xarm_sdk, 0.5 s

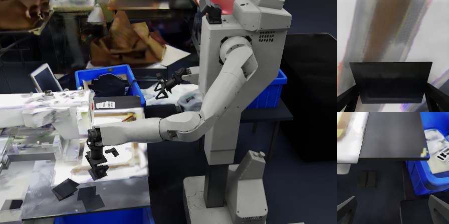R 370 -242 423, 80 1 -61, 1 -100 0, 89. L 702 382 388, 10 6 -99, -43 90 1, 81. Base. Head -8 55. Camera 481 1591 1540, -8 -82 -56, -99 10 0
right.set_servo_cartesian([369.7, -241.9, 423.4, -180.0, -52.7, 0.8])
right.set_gripper_position(840)
left.set_servo_cartesian([702.4, 381.8, 388.1, 179.4, 7.0, -154.6])
left.set_gripper_position(763)
base.move(0.0, 0.0, 0.0)
head.move(-8.0, 55.3)

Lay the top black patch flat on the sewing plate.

right.set_servo_cartesian([369.9, -241.9, 423.4, -179.9, -52.8, 0.8])
left.set_servo_cartesian([684.3, 374.1, 397.9, 178.9, 5.7, -155.1])
left.set_gripper_position(700)
base.move(-0.2, 0.0, 0.0)
head.move(-8.0, 55.5)
